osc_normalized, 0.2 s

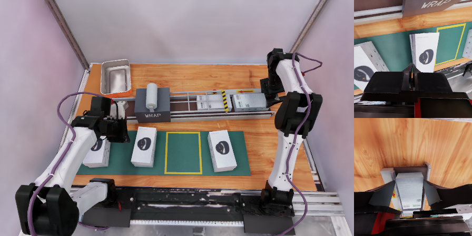R 471 -371 73, 3 -35 -94, -100 -8 0, 85. L 218 250 109, 38 -29 -88, -12 -96 27, 3. Camera -111 20 855, 50 4 -86, 5 -100 -2

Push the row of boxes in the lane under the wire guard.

[0.022, -0.144, 0.017, 0.137, -0.018, -0.034, -1.00, 0.000, 0.000, 0.000, 0.000, 0.000, 0.000, 0.95]
